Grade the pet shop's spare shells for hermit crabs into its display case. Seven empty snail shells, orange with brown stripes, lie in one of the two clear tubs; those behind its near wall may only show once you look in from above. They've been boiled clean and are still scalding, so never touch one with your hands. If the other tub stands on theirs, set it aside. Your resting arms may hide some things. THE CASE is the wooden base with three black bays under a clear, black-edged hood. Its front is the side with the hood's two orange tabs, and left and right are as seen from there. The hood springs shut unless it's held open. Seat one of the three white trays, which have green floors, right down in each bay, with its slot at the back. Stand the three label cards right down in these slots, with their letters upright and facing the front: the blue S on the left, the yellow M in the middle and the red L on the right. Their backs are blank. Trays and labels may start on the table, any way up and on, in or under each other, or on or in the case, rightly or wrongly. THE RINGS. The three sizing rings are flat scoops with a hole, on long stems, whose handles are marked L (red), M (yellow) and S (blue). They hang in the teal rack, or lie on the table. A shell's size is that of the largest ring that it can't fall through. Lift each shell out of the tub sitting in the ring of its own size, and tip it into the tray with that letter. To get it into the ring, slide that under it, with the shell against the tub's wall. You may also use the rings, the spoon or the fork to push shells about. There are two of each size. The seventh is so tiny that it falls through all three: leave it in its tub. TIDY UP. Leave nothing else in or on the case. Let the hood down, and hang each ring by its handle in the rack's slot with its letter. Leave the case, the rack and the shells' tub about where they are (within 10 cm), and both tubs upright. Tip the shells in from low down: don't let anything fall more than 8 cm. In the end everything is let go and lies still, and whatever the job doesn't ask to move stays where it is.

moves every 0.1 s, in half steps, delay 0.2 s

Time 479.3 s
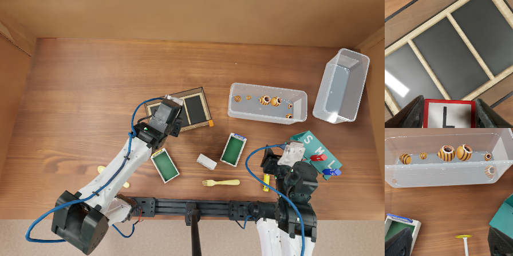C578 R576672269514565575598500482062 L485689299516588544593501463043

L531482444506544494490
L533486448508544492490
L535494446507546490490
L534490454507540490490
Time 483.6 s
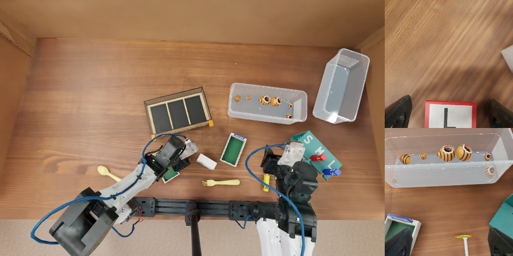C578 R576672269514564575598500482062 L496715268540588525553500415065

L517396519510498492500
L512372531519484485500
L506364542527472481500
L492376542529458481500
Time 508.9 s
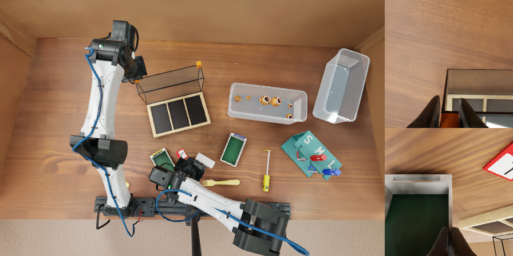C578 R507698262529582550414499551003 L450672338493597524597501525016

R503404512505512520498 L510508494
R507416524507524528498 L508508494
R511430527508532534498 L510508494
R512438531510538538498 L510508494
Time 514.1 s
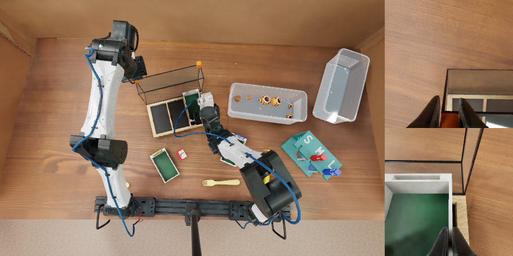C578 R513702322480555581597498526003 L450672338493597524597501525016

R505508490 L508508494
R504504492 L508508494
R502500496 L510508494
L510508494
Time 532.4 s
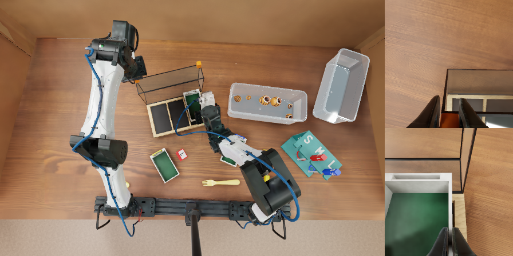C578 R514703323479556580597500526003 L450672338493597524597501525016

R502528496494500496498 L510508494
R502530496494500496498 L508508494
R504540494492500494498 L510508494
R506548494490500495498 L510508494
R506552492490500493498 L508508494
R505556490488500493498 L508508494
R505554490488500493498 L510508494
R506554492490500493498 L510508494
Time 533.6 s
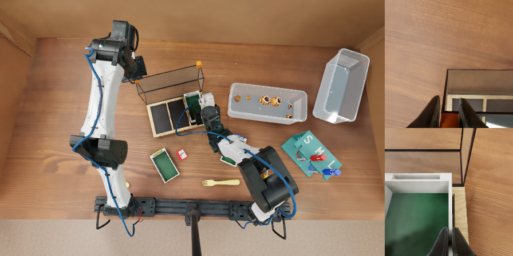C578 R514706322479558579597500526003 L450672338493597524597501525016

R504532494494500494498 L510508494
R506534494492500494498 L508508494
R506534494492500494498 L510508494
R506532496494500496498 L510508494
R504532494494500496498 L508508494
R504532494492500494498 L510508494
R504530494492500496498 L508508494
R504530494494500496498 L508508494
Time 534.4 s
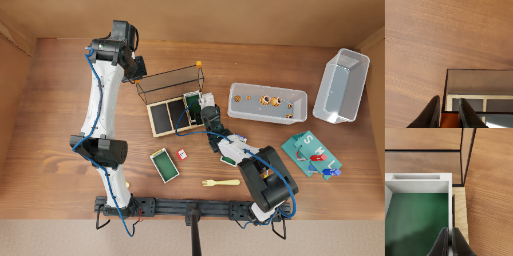C578 R514706322479558579597500526003 L450672338493597524597501525016

R504530494494500496498 L510508494
R504530494492500494498 L510508494
R504530494494500496498 L508508494
R504530494494500496498 L510508494
R504530494494500496498 L510508494
R506528494494500496498 L508508494
R504524494494500496498 L508508494
R504516494498500498498 L510508494
R502510492 L508508494
R503506488500500500498 L510508494
R503504486 L510508494
R505508482 L508508494
R505510480 L510508494
R505514482 L508508494
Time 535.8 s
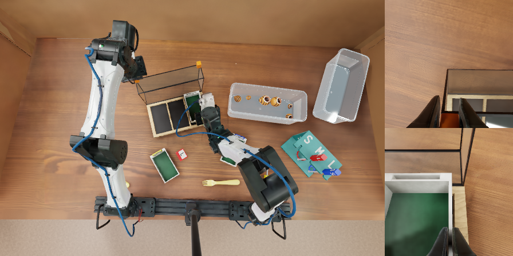C578 R514706322479557580597500526003 L450672338493597524597501525016

R505518482496500496498 L508508494
R503516484494500496498 L510508494
R503516484494500496498 L510508494
R503516484494500496498 L510508494
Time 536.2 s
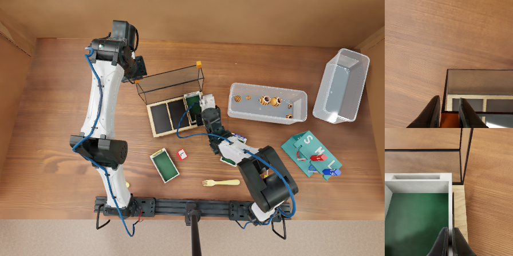C578 R514706321479556580597500526003 L450672338493597524597501525016

R503516484494500496498 L508508494
R503516484494500496498 L510508494
R503516484494500496498 L510508494
R503514484496500496498 L510508494
R503512486 L510508494
R503512488 L508508494
R501512490 L510508494
R502512492 L508508494
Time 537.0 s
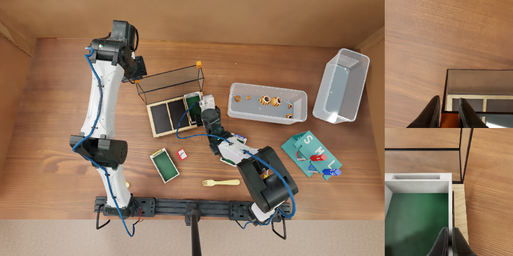C578 R514706321479556580597500525003 L450672338493597524597501525016

R502512492 L508508494
R502512492 L508508494
R502510494 L510508494
R502510494 L508508494
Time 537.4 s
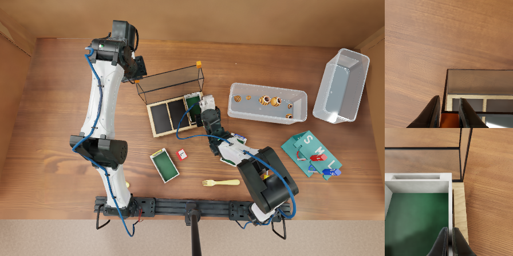C578 R514707320480556580597500525003 L450672338493597524597501525016

R502510496 L510508494
R502510496 L508508494
R502510496 L510508494
R502510496 L510508494
R502510496 L508508494
R502510496 L510508494
R502510496 L508508494
R502510496 L508508494
R502510496 L510508494
R502510496 L510508494
R502506496 L510508494
R502502494496498498498 L508508494
R502504492494498498498 L508508494
R502508492494498498498 L510508494
R500506498 L510508494
R500508498 L508508494
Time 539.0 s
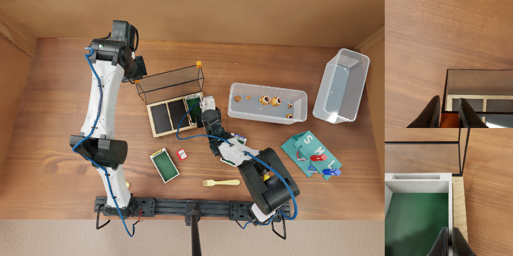C578 R515707319480558579597500525003 L450672338493597524597501525016

R500508498 L510508494
R500508498 L510508494
R500508498 L508508494
R500508498 L508508494
R500508498 L510508494
R500508498 L508508494
R500508498 L508508494
R500508498 L510508494
R500508498 L510508494
R500508498 L508508494
R500508498 L508508494
R500508498 L510508494
R500508498 L508508494
R500508498498498498520 L508508494
R500508498498498498520 L510508494
R496500502500498500514 L510508494
R492502502 L510508494
R492500502 L508508494
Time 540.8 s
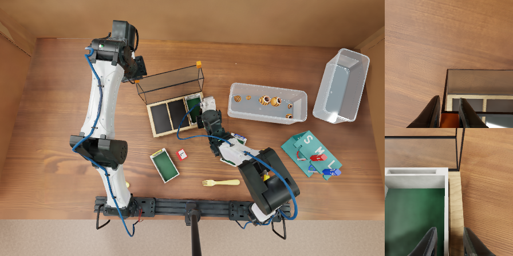C578 R516708319481559578597499524021 L450672338493597524597501526016

R492500502 L510508494
R487484513504496504500 L508508494
R481466521506496506500 L508508494
R481452521506496506500 L508508494
R481436521506496506500 L510508494
R481414513508494506500 L510508494
R481392513512492505500 L510508494
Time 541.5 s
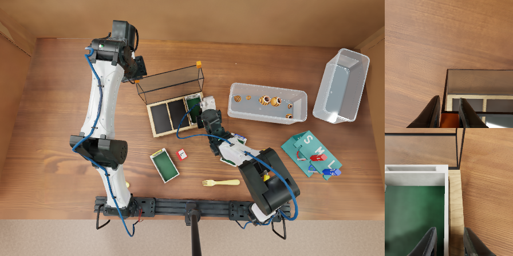C578 R516709318482562577597498524021 L450672338493597524597501526016

R470394498516478505500 L508508494
R459404486518466505500 L508508494
R453414472518456503500 L510508494
R448422467516452501500 L510508494
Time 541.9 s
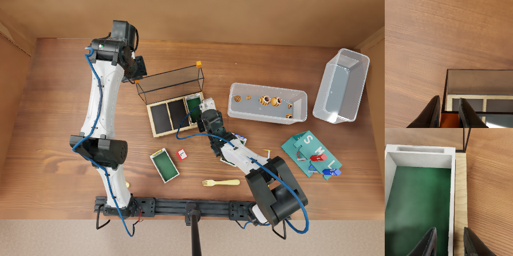C578 R516707312480569569595497531022 L450672338493597524597501526016

R444428461516446501500 L508508494
R431434451512440503500 L508508494
R421440442508434506505 L510508494
R431438451512438503505 L510508494
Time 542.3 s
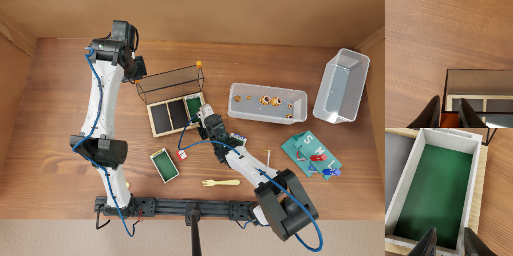C578 R514705303470572563587492549022 L450672338493597524597501526016

R436428461516442505500 L510508494
R436416469520444509500 L510508494
R436416471520444509500 L508508494
R438420469520446509500 L508508494
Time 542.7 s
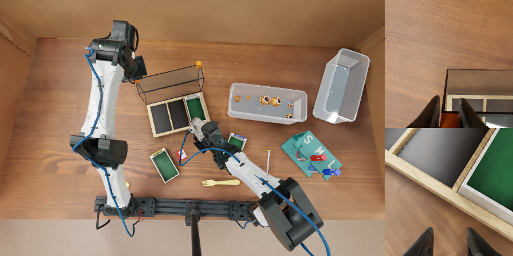C578 R507707287456579542564495577026 L450672338493597524597501526016

R436420471520446509500 L510508494
R433416473523446511500 L510508494
R431414477523444513505 L508508494
R425410484525444515505 L508508494
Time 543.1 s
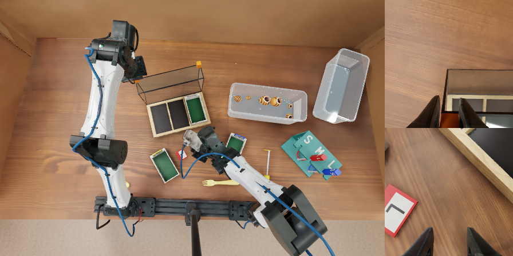C578 R504708276451584526544498590026 L450672338493597524597501526016

R421406488525446519500 L510508494
R419406488525446519500 L510508494
R419410486523446519500 L508508494
R419414486521446519500 L508508494
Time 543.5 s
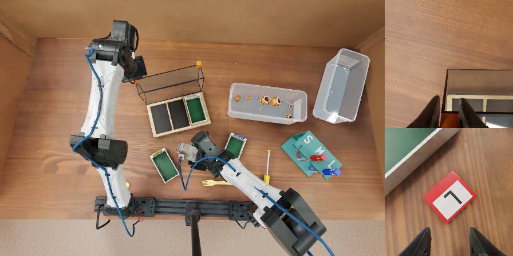C578 R500708263451587507517502599031 L450672338493597524597501526016

R419420484519446519505 L510508494
R421430480517446517505 L508508494
R421436476515446517500 L508508494
R421436478515450517500 L508508494
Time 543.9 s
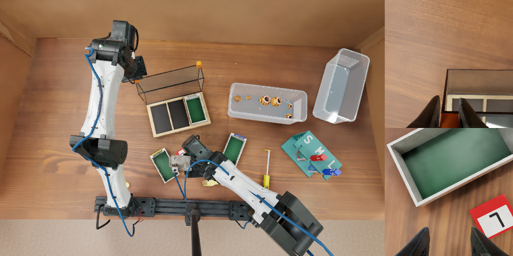C578 R495705253454588491489505599034 L450672338493597524597501526016

R428438500517464521500 L508508494
R430440506517468523500 L508508494
R434442505515472521500 L510508494
R434444501513472521500 L510508494
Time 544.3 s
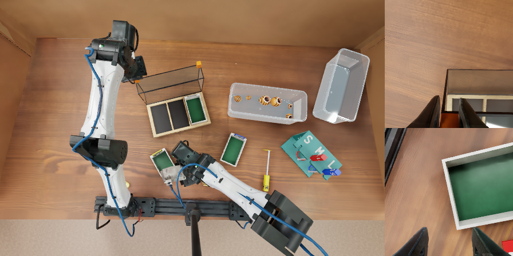C578 R490704244460589478466508594035 L450672338493597524597501526016

R434444507513476523500 L508508494
R439452519513484523500 L510508494
R441458525513490523500 L510508494
R445462529513494523500 L508508494
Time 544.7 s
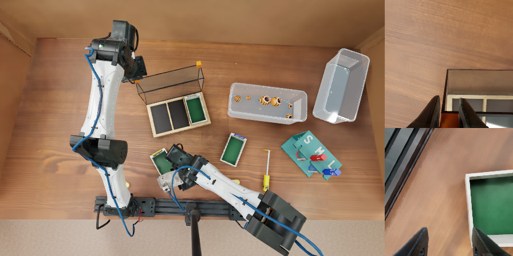C578 R488704239465589471453510588035 L450672338493597524597501526016

R445464529513494525500 L508508494
R445466529513496525500 L510508494
R445468529513496523500 L510508494
R451466527511496521500 L508508494
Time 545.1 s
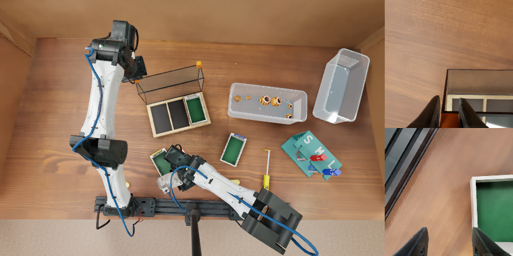C578 R488706239466589471451510587035 L450672338493597524597501526016

R451462527511498521500 L508506494
R451458528511498523500 L510508494
R451456528513498523500 L508508494
R451456528513498523500 L508508494
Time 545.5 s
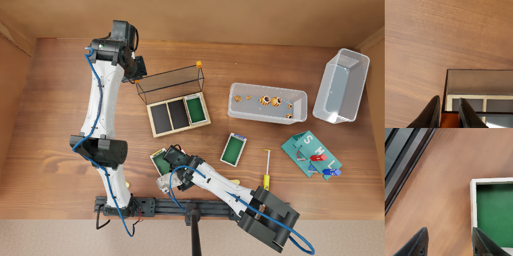C578 R488707239467589470451511586035 L450672338493597524597501526016

R451456528513500523500 L508508494
R457458526511500521500 L508508494
R467462520509500516500 L510508494
R481470513505500512500 L508508494
R488478509504500508500 L510508494
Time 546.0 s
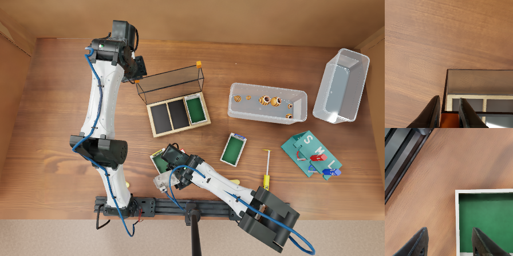C578 R484705241462588473450505586035 L450672338493597524597501526016

R494488504 L508508494
R496494504 L510508494
L510508494
L510508494
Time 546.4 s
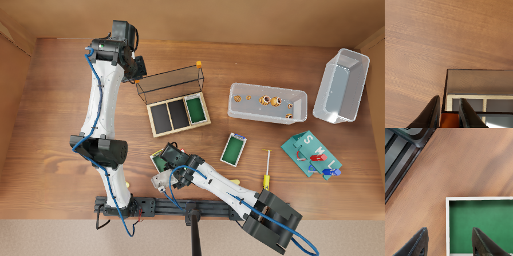C578 R482702242458587474449501586035 L450672338493597524597501526016

L508508494
L510508494
R500506500 L510508494
R500512498 L508508494
R502524496502498502500 L510508494
R506536492 L510508494
R515544483498496494500 L510508494
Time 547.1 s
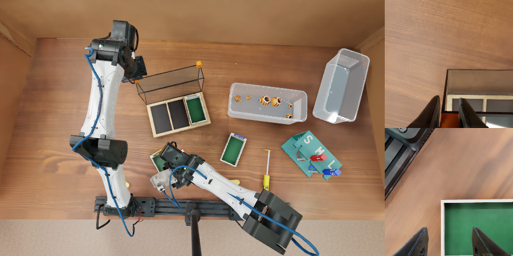C578 R480702243456586476449498586035 L450672338493597524597501526016

R523550479495498490500 L510508494
R523552479494498490500 L508508494
R525554481493498488500 L510508494
R525554481493498486500 L510508494
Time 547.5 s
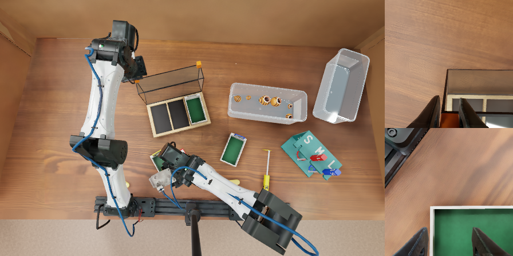C578 R478703244452585478449493586035 L450672338493597524597501526016

R525558481491498486500 L510508494
R525560481491498486500 L510508494
R527556479491498486500 L508508494
R527548479491500486500 L510508494
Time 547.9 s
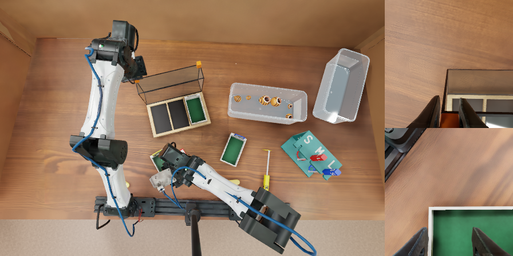C578 R478705244452585478449493586035 L450672338493597524597501526016

R525542481491500486500 L510508494
R525542481491500486500 L508508494
R525540481491498488500 L510508494
R525540481491498488500 L510508494
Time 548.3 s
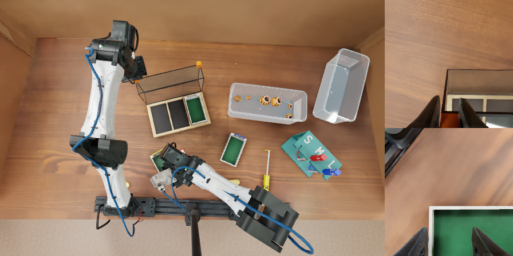C578 R478706244452585478449493585035 L450672338493597524597501526016

R519534485494500490500 L510508494
R512518491496500494500 L508508494
R504508496 L508508494
R502502496 L510508494
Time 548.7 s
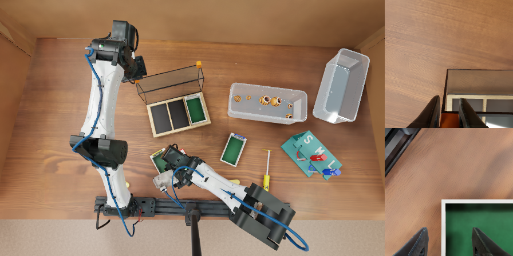C578 R481710242456586475448498586035 L450672338493597524597501526016

L510508494
L510508494
L508508494
R500500500500500500465 L510508494
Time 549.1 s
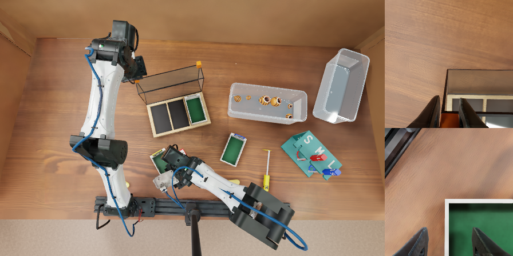C578 R481711242456586475448499585035 L450672338493597524597501526016

R500500500500500500465 L510508494
R500500500500500500488 L510508494
L508508494
L508508494
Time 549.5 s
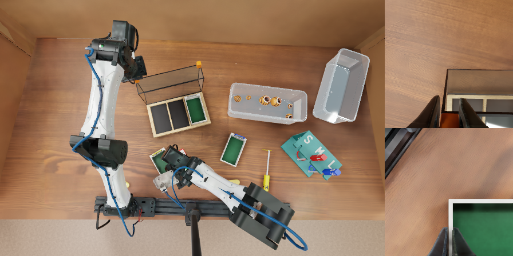C578 R481711241457586475448499585003 L450672338493597524597501526016

L510508494
L508508494
L510508494
L510508494
L508508494
L508508494
L510508494
L510508494
L510508494
L508508494
L508508494
L510508494
L510508494
L510508494
R490482506502500504499 L508508494
R481464513504500506499 L510508494
R481432513504500506499 L510508494
R479402515506500508499 L510508494
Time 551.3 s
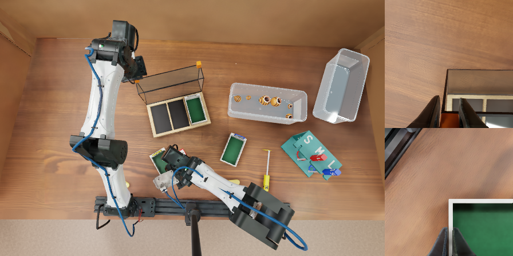C578 R481711241457587475448499585003 L450672338493597524597501526016

R482386533509502512498 L508508494
R487380553511506513498 L510508494
R494406576509510512498 L510508494
R503432596509512512498 L508508494
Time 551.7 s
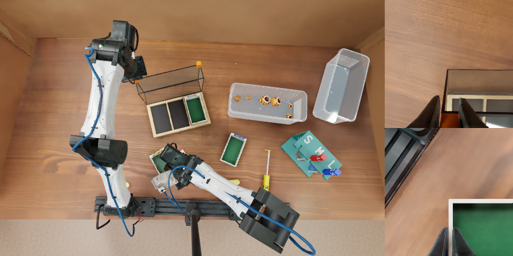C578 R482700242460588473448503586003 L450672338493597524597501526016

R507450598506512510498 L510508494
R509468596504510508498 L510508494
R509482594502510506498 L510508494
R511488594502510504498 L508508494
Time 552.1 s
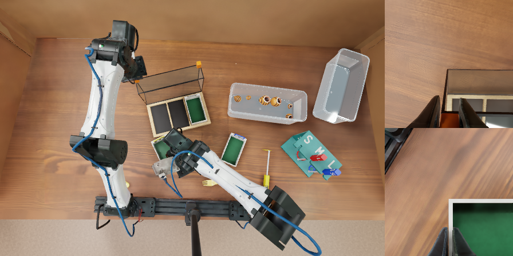C578 R484694254457587478455501589003 L450672338493597524597501526016

R511484596502510504498 L508508494
R509480598504510506498 L510508494
R507480600504512508498 L510508494
R504480570504508508498 L508508494
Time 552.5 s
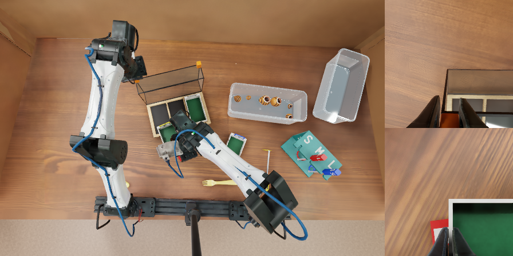C578 R487694270456588480463503593003 L450672338493597524597501526016

R504482570502508506498 L510508494
R506480578502508504498 L510508494
R507482592504510506498 L508508494
R508482576504508506498 L508508494
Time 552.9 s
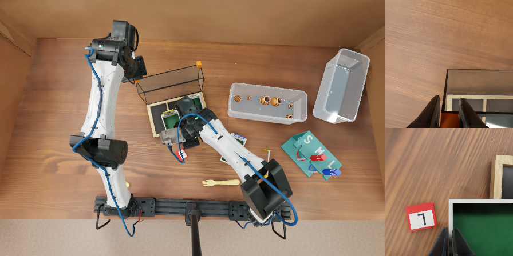C578 R489694279456588482467503594003 L450672338493597524597501526016

R507490562506506506498 L510508494
R503496554506506508498 L510508494
R503500552506506508498 L510508494
R503498552508506508498 L508508494
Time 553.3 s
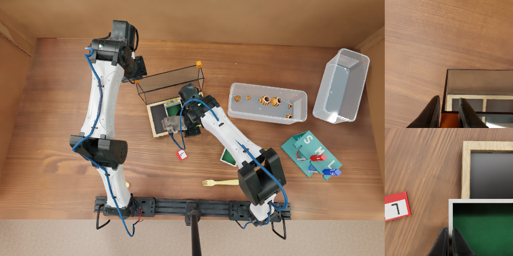C578 R491695290455588484472503596003 L450672338493597524597501526016

R498492544508504508498 L508508494
R496492536508502508498 L510508494
R494496530510500507498 L510508494
R495500528510500507498 L508508494
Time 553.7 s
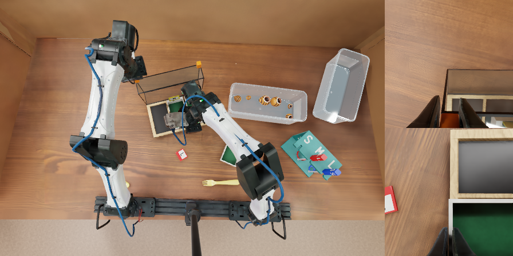C578 R491698294454588486474502597003 L450672338493597524597501526016

R499504522508500508498 L510508494
R503510514506502506498 L510508494
R506514510 L508508494
R508508508 L508508494
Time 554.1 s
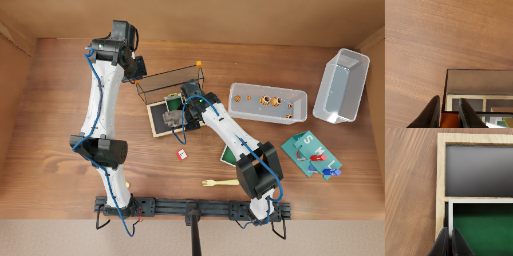C578 R490699296451587490474496596003 L450672338493597524597501526016

R506500510 L510508494
R506500508 L510508494
R506498508 L508506494
R506498508 L508508494
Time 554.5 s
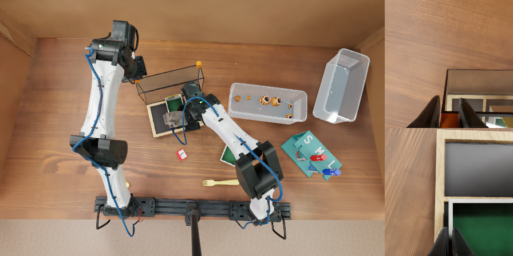C578 R490700296451587491474495596003 L450672338493597524597501526016

R506498508 L510508494
R502498504 L510508494
L510508494
L510508494
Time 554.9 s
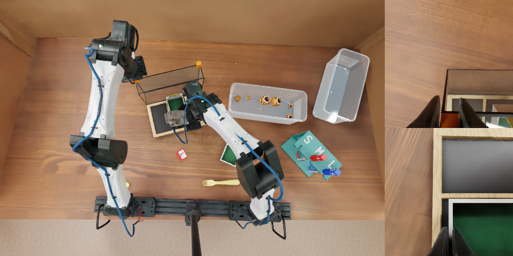C578 R491700297450586491475495597003 L450672338493597524597501526016

L510508494
L510508494
L508508494
L508508494
R500504498 L510508494
R500508498498498500498 L510508494
R500518494494498500498 L508508494
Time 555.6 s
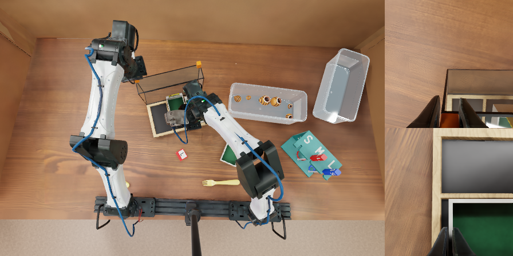C578 R491700297450586491475495597003 L450672338493597524597501526016

R498524494492498498498 L508508494
R500526492492500498498 L510508494
R500522494492500498498 L510508494
R500518496494500498498 L510508494
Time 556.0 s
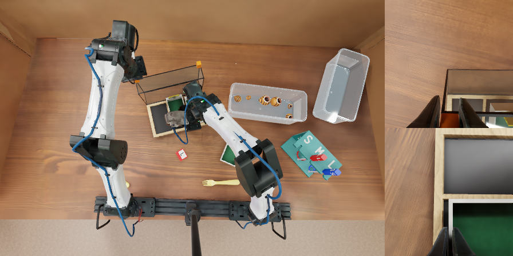C578 R491703297450586489474497597003 L450672338493597524597501526016

R500520496494500498498 L508508494
R500516498 L508508494
R500512498 L510508494
R500514498496500498498 L510508494
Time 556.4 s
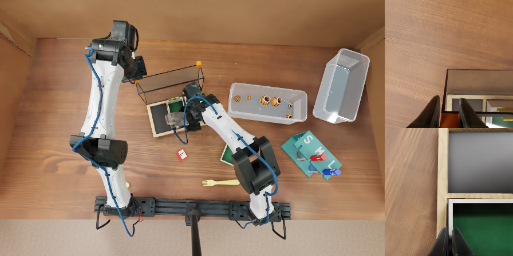C578 R491706296451586486474500597003 L450672338493597524597501526016

R502512498 L508508494
R502512498 L510508494
R500508498 L510508494
R500508498 L510508494
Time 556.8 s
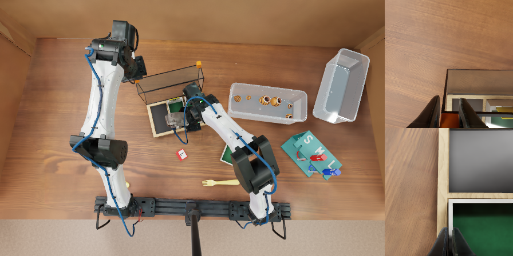C578 R491706296451586486474501597003 L450672338493597524597501526016

R500508498 L510508494
R500508498 L510508494
R500508498 L510508494
R500508498 L510508494
R500506500 L510508494
L510508494
L508508494
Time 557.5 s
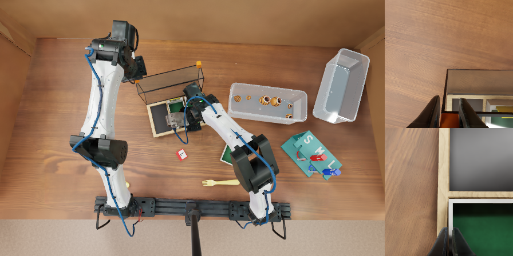C578 R491707296451586485474501596003 L450672338493597524597501526016

L510508494
L508508494
R500500502500502500520 L510508494
R500500502500502500520 L510508494
R500498500500502500514 L510508494
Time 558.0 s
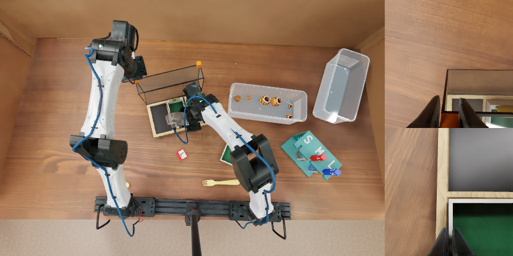C578 R491707296451586485474502596005 L450672338493597524597501526016

R500490502 L508508494
R500490502 L508508494
R500490502 L510508494
R495476510506500502500 L510508494
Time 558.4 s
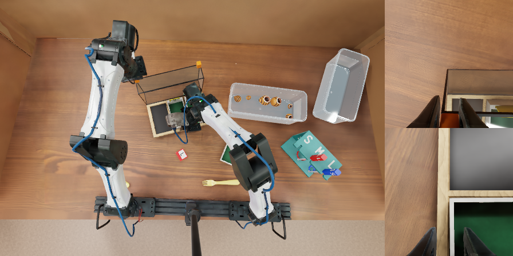C578 R491709296451586484474503597022 L450672338493597524597501526016

R489460517508500504500 L510508494
R489440519510500505500 L508508494
R493428514508500504500 L508508494
R518430491506506502500 L510508494
R535430476506512502500 L508508494
